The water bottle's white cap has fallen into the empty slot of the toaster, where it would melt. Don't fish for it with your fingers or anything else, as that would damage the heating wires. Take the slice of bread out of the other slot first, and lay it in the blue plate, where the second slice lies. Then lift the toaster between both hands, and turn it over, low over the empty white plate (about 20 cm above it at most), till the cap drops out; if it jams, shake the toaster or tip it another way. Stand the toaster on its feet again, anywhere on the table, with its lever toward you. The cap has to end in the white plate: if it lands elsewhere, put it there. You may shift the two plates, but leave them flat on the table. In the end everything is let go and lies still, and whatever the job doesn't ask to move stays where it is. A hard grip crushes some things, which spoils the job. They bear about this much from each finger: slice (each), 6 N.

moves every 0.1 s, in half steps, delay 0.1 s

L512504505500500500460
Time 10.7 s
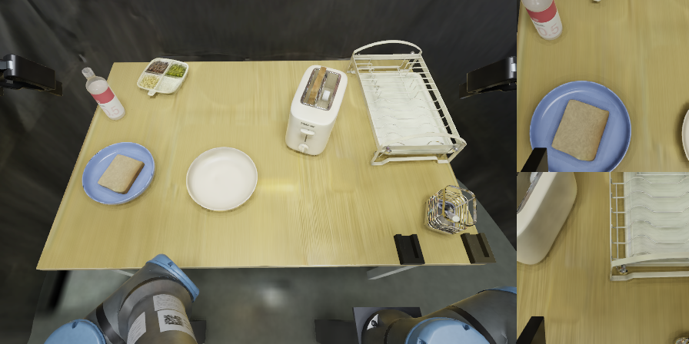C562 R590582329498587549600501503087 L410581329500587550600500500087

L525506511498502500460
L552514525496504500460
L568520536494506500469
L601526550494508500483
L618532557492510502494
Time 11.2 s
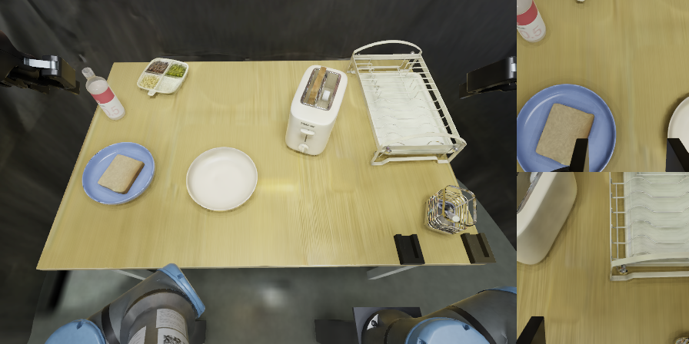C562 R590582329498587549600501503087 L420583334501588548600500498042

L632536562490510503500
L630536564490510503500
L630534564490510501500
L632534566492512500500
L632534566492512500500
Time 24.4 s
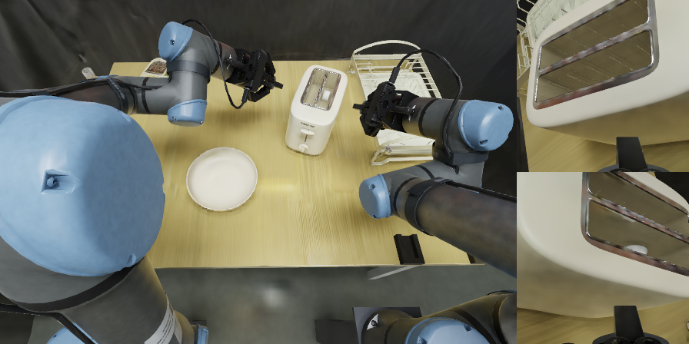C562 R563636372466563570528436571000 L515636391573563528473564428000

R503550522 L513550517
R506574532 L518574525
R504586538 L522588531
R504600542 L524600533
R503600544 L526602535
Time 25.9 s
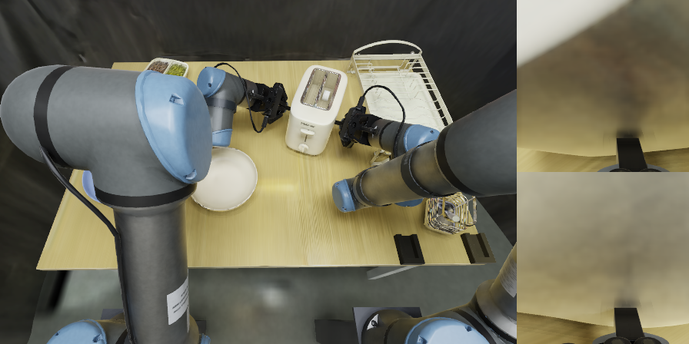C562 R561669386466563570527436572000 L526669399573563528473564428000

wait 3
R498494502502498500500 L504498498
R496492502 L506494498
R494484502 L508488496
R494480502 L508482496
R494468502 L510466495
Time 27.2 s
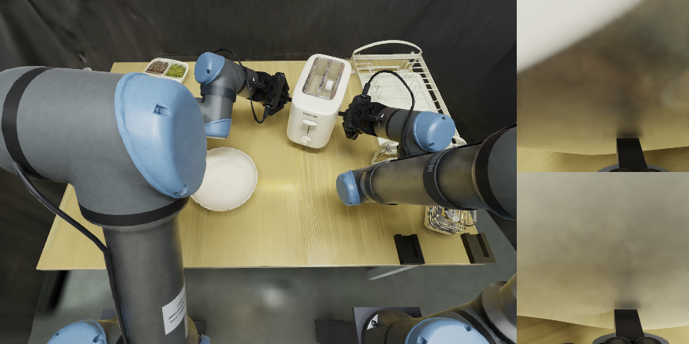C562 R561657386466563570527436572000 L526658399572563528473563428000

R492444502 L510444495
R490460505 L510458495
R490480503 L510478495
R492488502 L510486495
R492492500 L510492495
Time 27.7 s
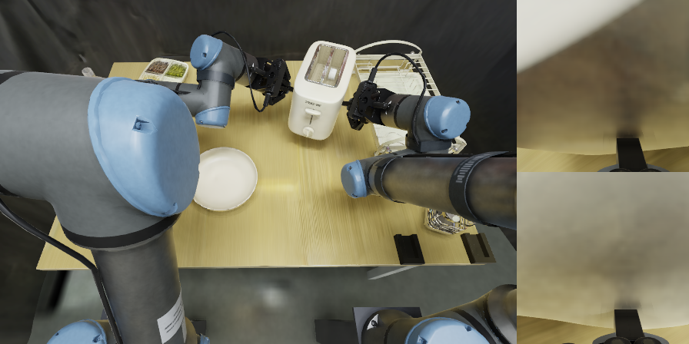C562 R561648386466563570527436572000 L526649399572563529473564428000

R492494500 L510492495
R490494501 L510494493
R490494501 L510494493
R492494500 L510494493
R492494500 L510494493
R492494500 L510494493
R490494501 L512494493
R490494501 L510494493
R492494500 L510494493
R492494500 L510494493
R486494497500496504500 L505492490
R482494493 L501492486
R469490482496496504500 L486490475498502498500
R458488474494496502500 L476488465494500500500
R444486463492494504500 L461484450492498500500
R435486456492494504500 L451484445490498503500
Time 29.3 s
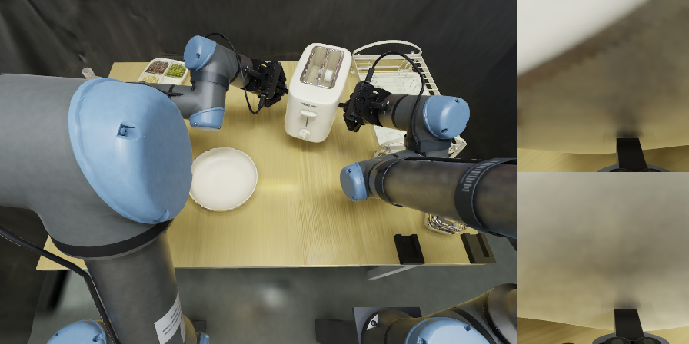C562 R556647382464565567527439574000 L521648394571565527473561425000

R425486448490494507500 L442484437490498503500
R423484446488494505500 L440482437488498503500
R423484448486494505500 L438482436488496503500
R423482444486492507500 L438484434486496501500
R415484449482492507500 L430484436482494503500
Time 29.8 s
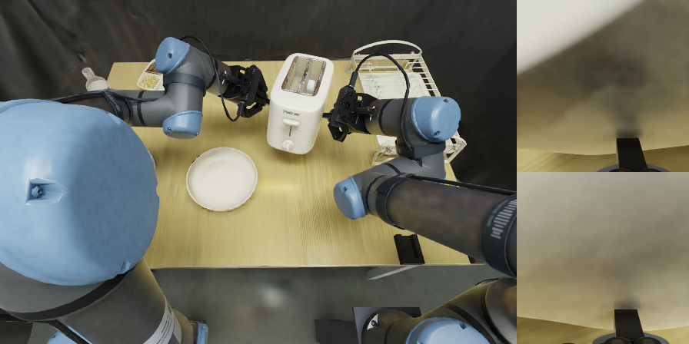C562 R543645371460570559526446580000 L507646382568569524474553420000

R421480445480490507500 L434484430478494503500
R413482445474490506500 L428482430474492506500
R416478441472488508500 L429482424472492504500
R408478443464488508500 L421484425464488504500
R414474441460486508500 L425484420460488504500
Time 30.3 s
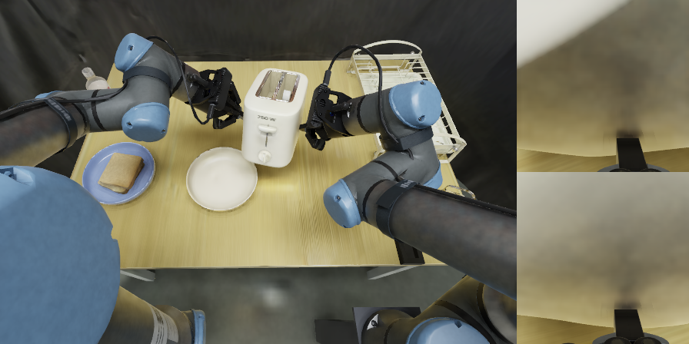C562 R526642357453578542522465591000 L490643366564575513478535409000

R407478447454484507500 L419484423454486507500
R415476445452482509500 L427482422452486505500
R413480455450484507500 L426484428450484505500
R421480453448484507500 L434484430448484503500
R422488465448484505500 L434486438450486505500
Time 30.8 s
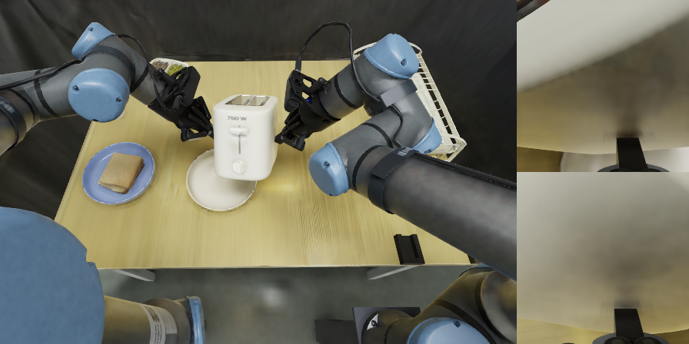C562 R509638345446584505512502599000 L471640349560579491489498401000

R500500500500500500500 L500500500500500500500
R500500500 L500500500500500500500
R554512507526508496500 L540510526526508494500
R526506500 L550510531524508497500
R510502503 L504498508
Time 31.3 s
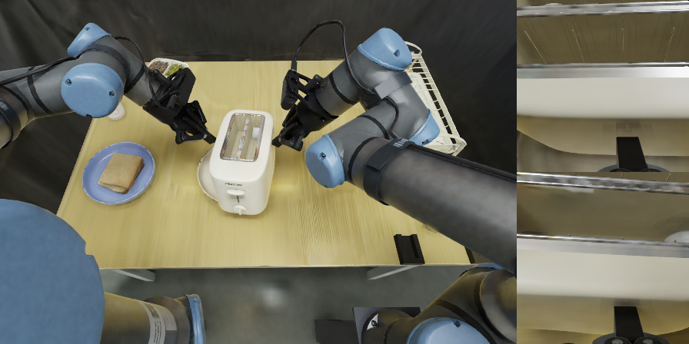C562 R510639344447585502511505599000 L470641348561579489489495401000

R506502504 L504500506
hold
hold
hold
hold
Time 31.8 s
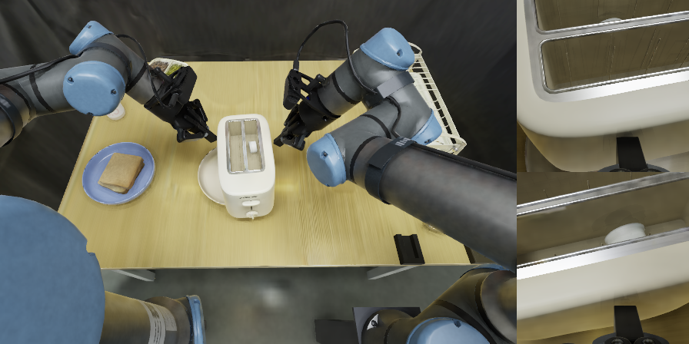C562 R511639344447585502511505599000 L471641348560579489489494401000

hold
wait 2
R506506498504498500500 L494504494504498500500
R510510497508496502500 L487510491510498501500
R514526493522494503500 L481522481522494501500
R516534493530492502500 L481528477532490502500
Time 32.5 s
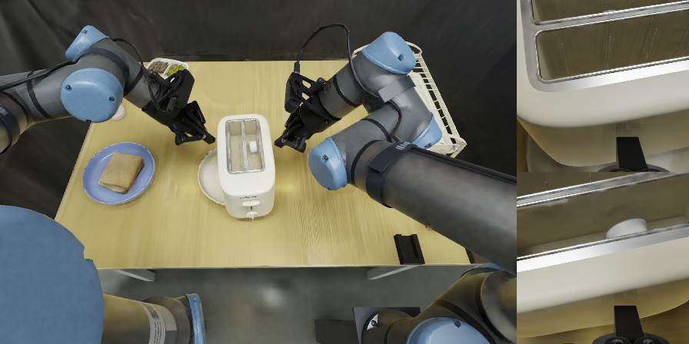C562 R512641344446584505509500600000 L469643347560580494490500400000

R511546487544486503500 L486538467544486503500
R507550486550484503500 L496542462550484505500
R503556482554482505500 L502546458554482505500
R503558480554484503500 L504548460554482503500
R499556482550484503500 L508546463550484503500
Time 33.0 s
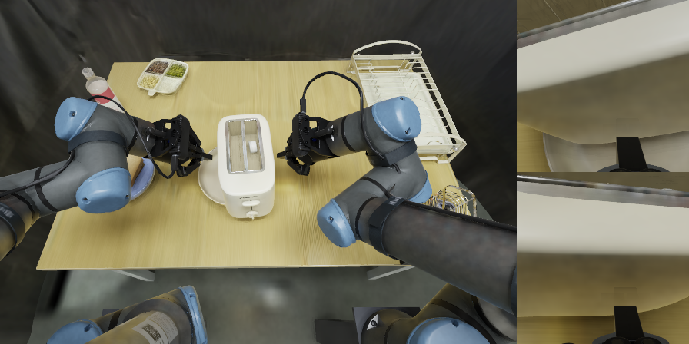C562 R513651341442577527499466594000 L467652340556577529501534406000

R495552482544486503500 L512544467546486501500
R487542489528490502500 L517534479530490502500
R481534491516496501500 L521530487516494501500
R486518497 L516516497
R496510498 L508510496
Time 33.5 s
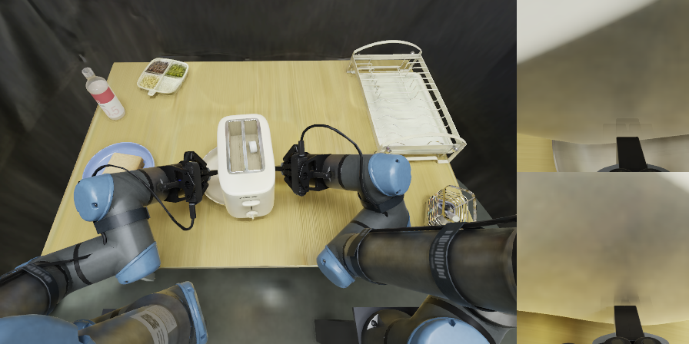C562 R510660338437566541493442581000 L470660335552567553508558419000

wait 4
R500500498 L504500500
R500498498500500498500 L508502502500500498500
R498498498 L508500502
R496498500 L506500502
R496500500
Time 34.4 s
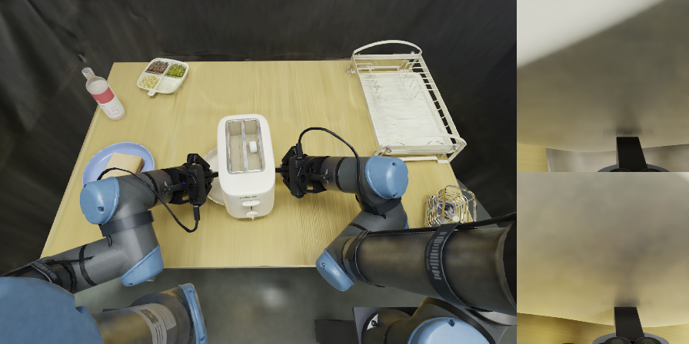C562 R510661338438567542492442581000 L472661334552567553508558419000

hold
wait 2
R498498500
R496498500 L502500500
R496496500 L504498500
R496492500 L504494500500502498500
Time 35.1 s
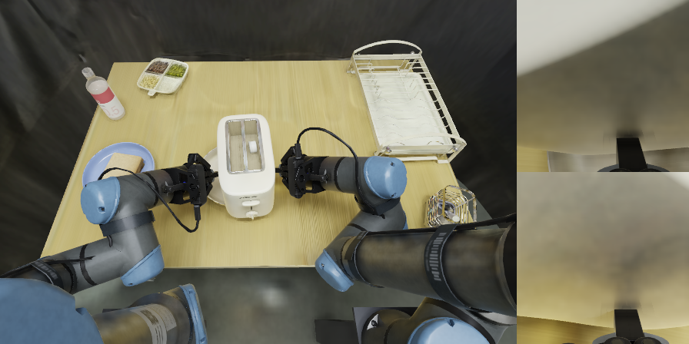C562 R510661338438567542492442581000 L472661335552567553508558419000

R494486500500498502500 L504488500
R494480500 L504482500
R490470501 L502474500
R488462499 L500466498
R482446499 L494450498
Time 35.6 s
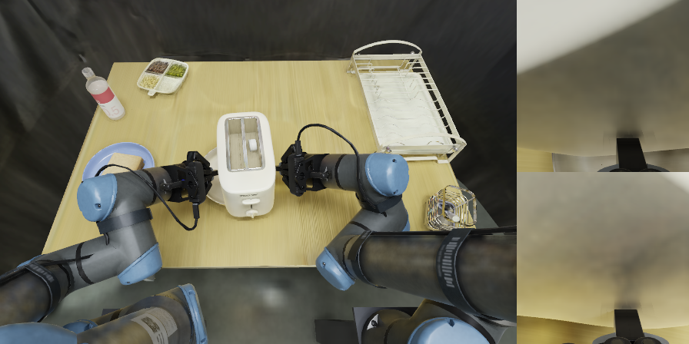C562 R509657338438567541492443581000 L472657335552567553508558419000

R480434499 L492438496
R478424499 L490428499
R478422499 L490428499
R480432499 L492436500
R482440501 L492446500
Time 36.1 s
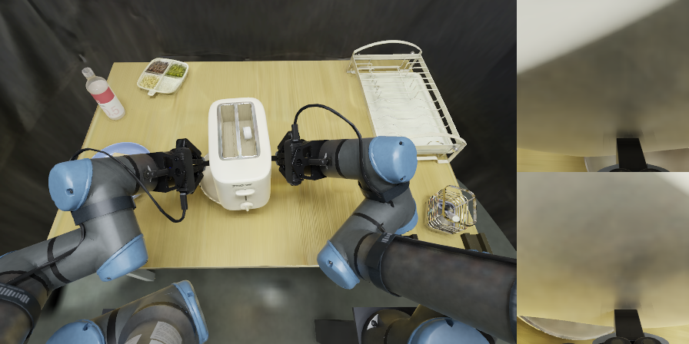C562 R506644338438567541492443581000 L469644334552567553508558419000

R484460501 L496464502
R486470501 L498474502
R490484499 L502488502
R492488498 L504492500
R494492498 L506498500
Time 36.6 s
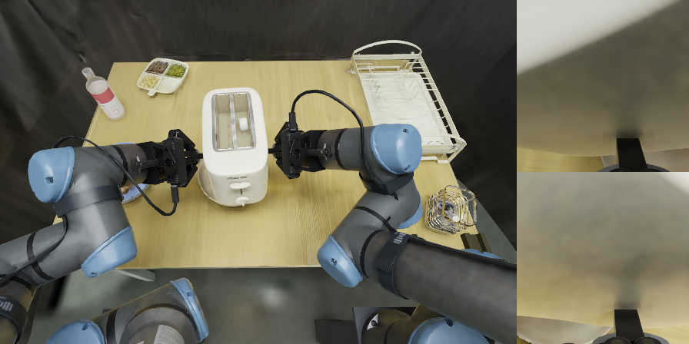C562 R505638338438567541492442581000 L467638335552567553508558419000

R494492498 L506498500
R494492498 L506496500
R494492498 L506498498
R494492498 L506498498
R494492498 L506498500
R494492498 L506498500
R494494498 L506498500
R494492498 L506496498
R494492498 L506496498
R494492498 L506498498
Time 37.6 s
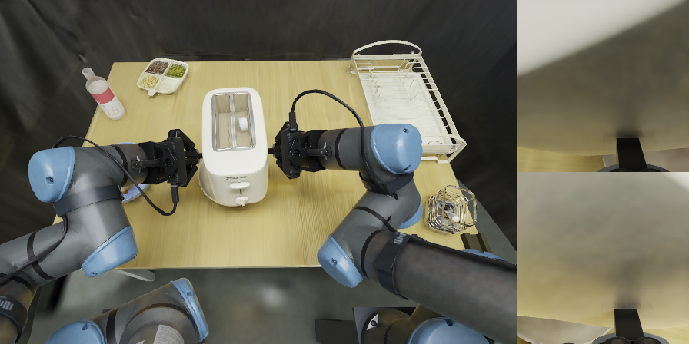C562 R505638338438567542492442581000 L467638335552567553508558419000

R492494498 L506498500
R492492498 L506498500
R492492498496498500500 L504498500496502498500
R492492498492498500500 L504498498492502496500
R492492498482498501500 L502498498484500497500
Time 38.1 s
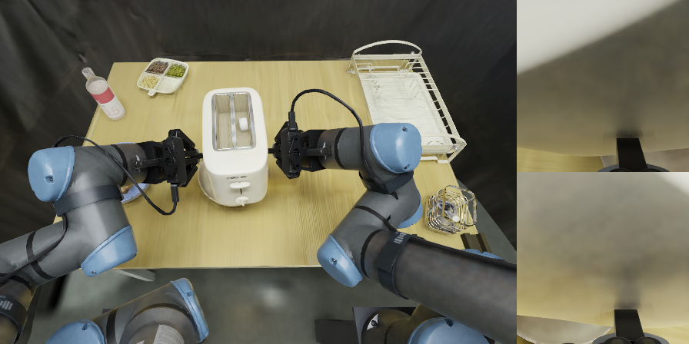C562 R505638338439568541492444582000 L467638335553568552508557418000

R490492497476498501500 L502498496478500495500
R490488497466498498500 L500496496466500496500
R488488497460498496500 L498496496458502495500
R488486497452498497500 L498496496451500493500
R486490499450498497500 L496500496449500493500
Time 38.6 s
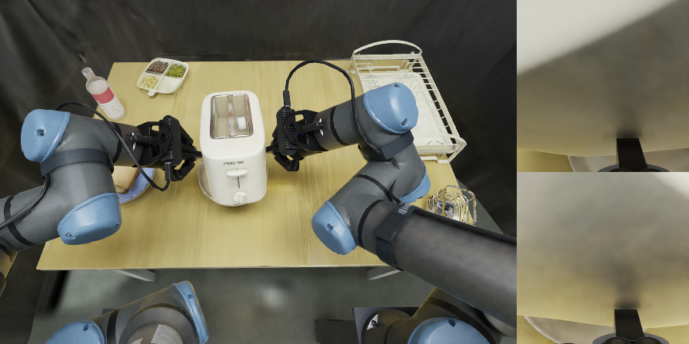C562 R504638338441577522490466593000 L466637334554577534509535407000

R486490499448498497500 L496498496447500493500
R486492499450498497500 L496498498447500493500
R486492499450498497500 L496498498447500493500
R484492499450498497500 L496498498449500493500
R484494501448500497500 L494498498449500493500
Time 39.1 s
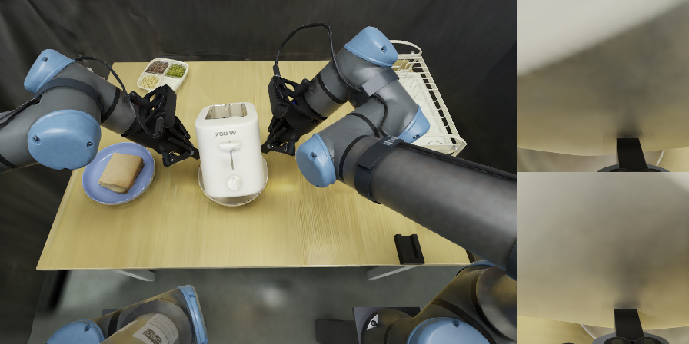C562 R502637338444582488489507599000 L464637334558581501511493401000

R484494501448500497500 L496498498449500493500
R486494501450500497500 L496498498447500493500
R486492501450498497500 L496496498447500493500
R486494499450498497500 L496496496447498493500
R486494501450498497500 L496498498450498495500
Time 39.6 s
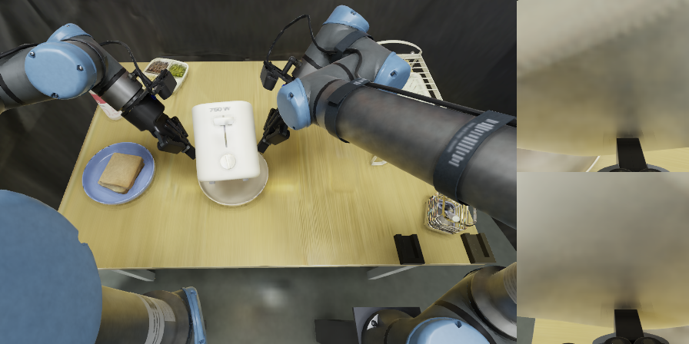C562 R499637337448573456490547588000 L462637333562572469510454412000

R488496501452500495500 L498498498450500495500
R488494503452500495500 L498496498451500493500
R488494501452500497500 L500496498451500493500
R490494501454500497500 L500496498453498493500
R490496501454500497500 L500498500454498495500
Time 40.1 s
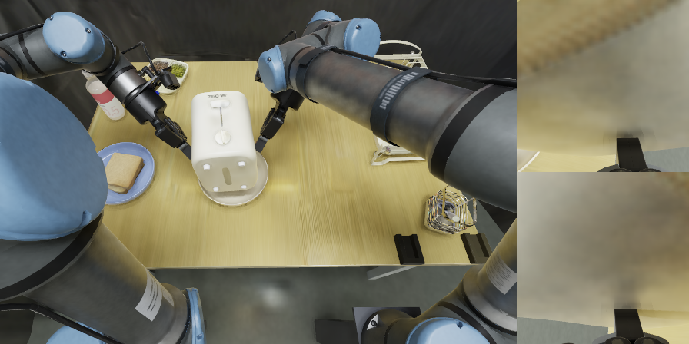C562 R498636337451552430492577563000 L461637333564552444507423436000

R492496502456500495500 L502498498454498495500
R492496502456500497500 L502498498454500495500
R494496502458502496500 L504496498455500493500
R494496502458502496500 L504496500455498493500
R494498502458502495500 L504496500456498495500
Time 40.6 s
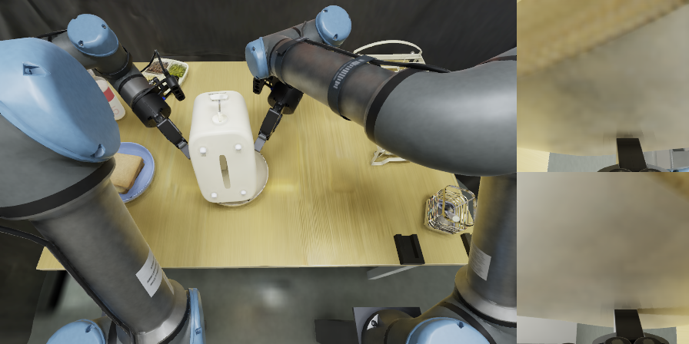C562 R497636337453526416496595532000 L460636333566527430504405468000

R494498502458500495500 L504498500456498495500
R494498504458500495500 L504496500458498495500
R494498504458500496500 L504496500458498495500
R494498504458500495500 L504496502456498495500
R494500502462500496500 L504498502462498494500
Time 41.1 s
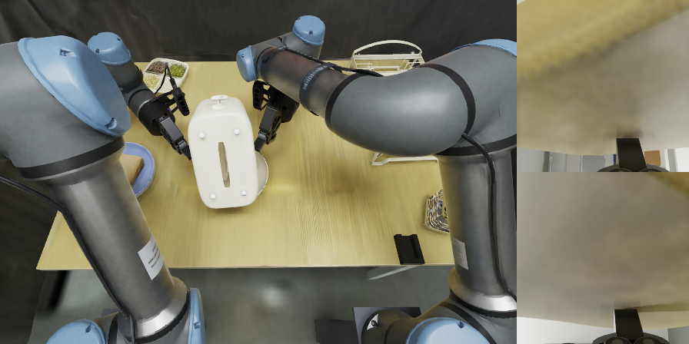C562 R497635337454495411501600495000 L460636332567496426500400505000

R496500500468500496500 L504498502466498496500
R496502498478500497500 L504498502478498497500
R496502496486500497500 L504498502484498499500
R496502498 L504498502494498498500
R496500498 L504498502
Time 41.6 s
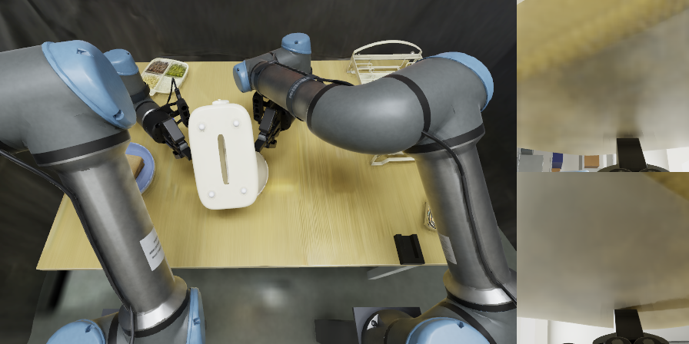C562 R497635337454482413503597478000 L460636332567483428497402521000

L504498502
R496500500 L504498502
R496500500 L504498502
R496500500 L504498502
R496500500 L504498502
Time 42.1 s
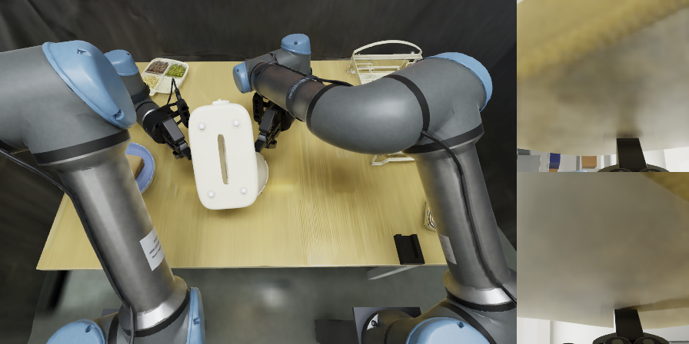C562 R497635337454481413503597477000 L460635332567482428497402522000

R496500500 L504498502
R496500500 L504498502
R496500500 L504498502
R496500500 L504498502
R496500500 L504498502
R496500500 L504498502
R496500500504502502500 L504498502502500500500
R496500500508502502500 L504498504506498502500
R494500504520502503500 L504498506518498503500
R494498508528500502500 L504496508528498504500
R493496512542502505500 L503496510542500505500
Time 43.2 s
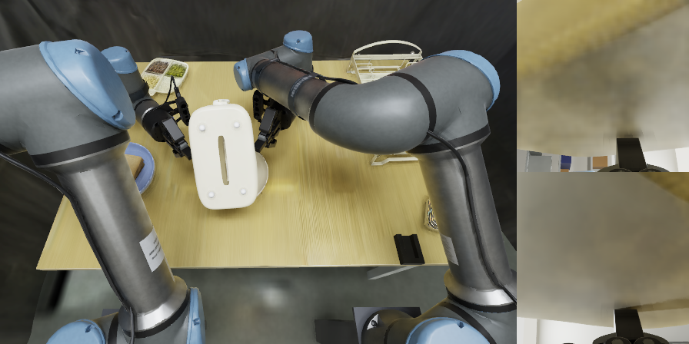C562 R497636338454487412502599485000 L460636333568488427498401515000

R491494515551502507500 L503496514551500507500
R491492517559502509500 L503494516558500507500
R491492519561500508500 L503494516560498506500
R493492516563500510500 L505494516562498506500
R493492516563500510500 L505494518563498508500
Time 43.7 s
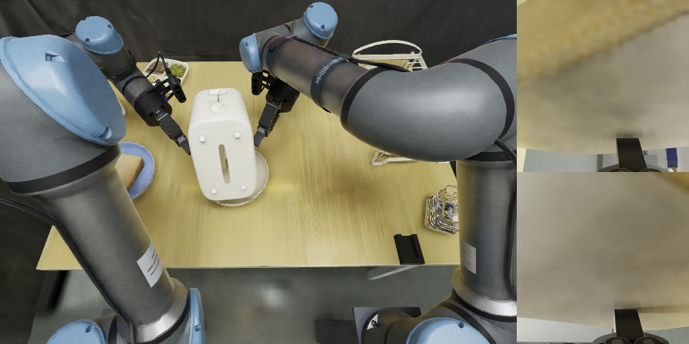C562 R497635342454526415496595532000 L459636336567527431504405468000

R491494523563502510500 L504496526562498506500
R492496529561502508500 L502496532562498506500
R490498537561502508500 L500500540560500506500
R488500541561500508500 L501500544560500506500
R489502549561500508500 L501504552558500507500
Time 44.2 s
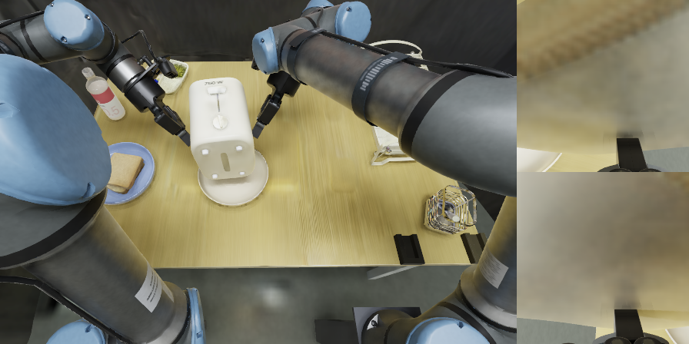C562 R496636348451558435491571570000 L459636343564558450509429430000

R487502555559500509500 L501504556558500505500
R488504563557500509500 L500506566558500505500
R486506567557500511500 L498506570558500505500
R484508571557500511500 L499508576556500505500
R484510575555502509500 L499510578556502505500
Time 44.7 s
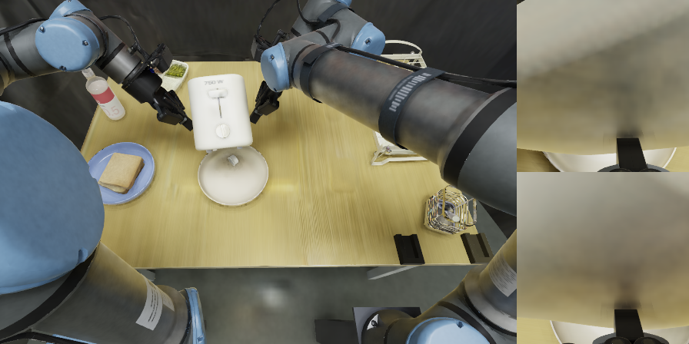C562 R494638362447578467488532594000 L457638357560578482512469406000

R483510581554502507500 L499512584554502503500
R483512585555500509500 L497512588554502503500
R481514587555500509500 L497514590552502503500
R483518587553500509500 L499518590552502505500
R483520585551500507500 L499522590550502503500
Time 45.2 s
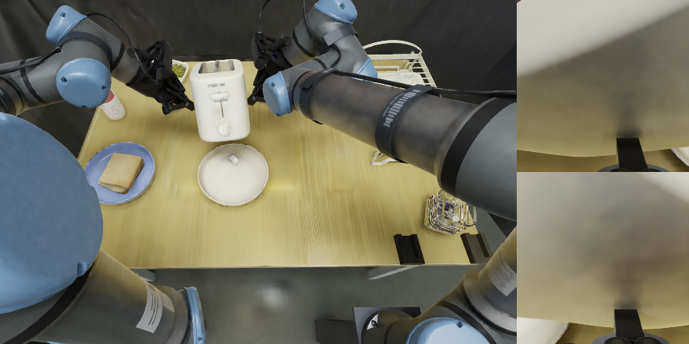C562 R492642382442581503489488599000 L455642377556581516511512401000

R483524585549500507500 L499524588550502503500
R481530583546500505500 L499530584546502503500
R481534581545500507500 L499534582546502503500
R482544571538498506500 L501546576538502502500
R484552563532498506500 L504556568532504500500
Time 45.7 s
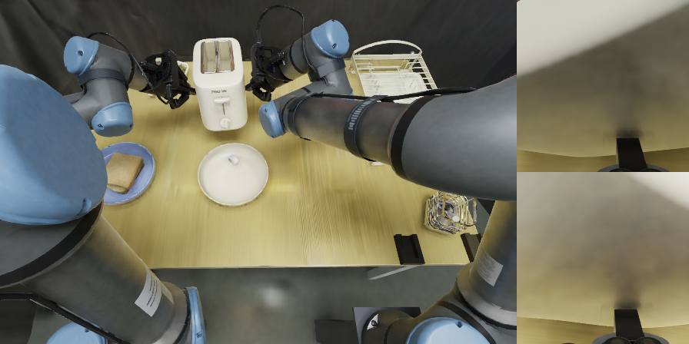C562 R490650403439571535491450586000 L452650400553570548509551415000

R485562545518498503500 L505566548516502499500
R488566533508498502500 L506570534508502500500
R489556519 L507558520
R489544513 L507548516
R490530507 L507532510
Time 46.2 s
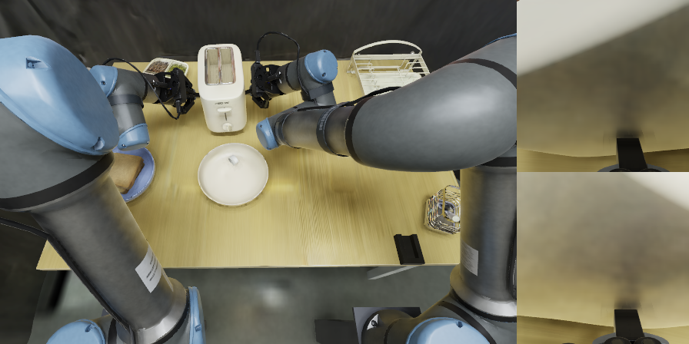C562 R489664411438567541492443582000 L452664408552567553508558419000

R490524501 L506528504
R492512498 L506516502
R492504498 L506508500
R494500498 L506502500
R494498498 L506500500
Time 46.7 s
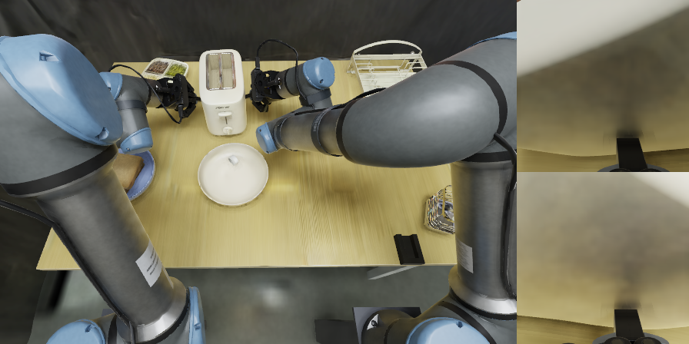C562 R489669412438567541491443582000 L451668409552567553508558419000

R504498500500500502500 L496500498
R514502501 L486502499500500500500
R534488496500502500540 L467488490500500500540
R552476491500502498540 L453476481498500500540
R548448469500500498540 L457446458500500500540
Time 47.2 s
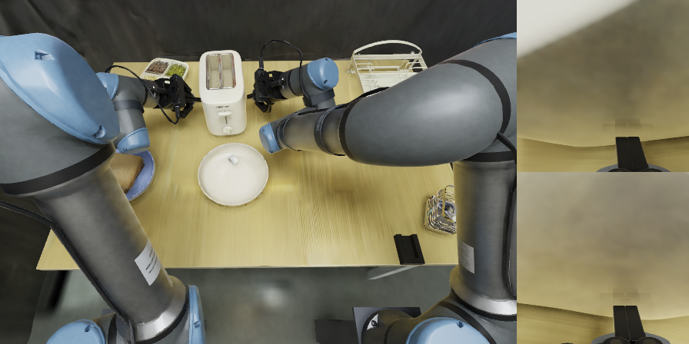C562 R492668412438567541492443582007 L448668408553567552508557419007

R539430454500500500540 L473430446500500500540
R523434453500500500540 L487434447500500500540
R518450463500500500540 L490450463500500500540
R507478484500500500536 L495476480500500500539
R504490492500500500524 L500490492502500500527
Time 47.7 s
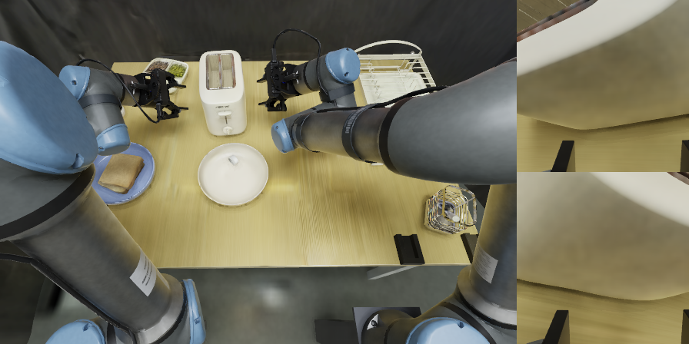C562 R499656404439568541492443582070 L443655398552567552508557418066

R500498500500500500511 L500500498500500500515
hold
hold
hold
hold
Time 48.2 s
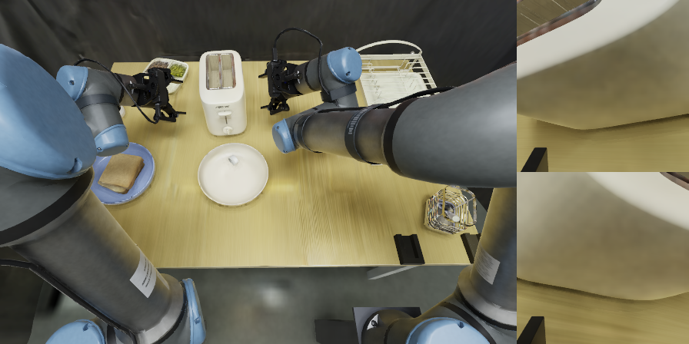C562 R499655403439568541492443582087 L443655398552567552508557418087

hold
hold
hold
hold
hold
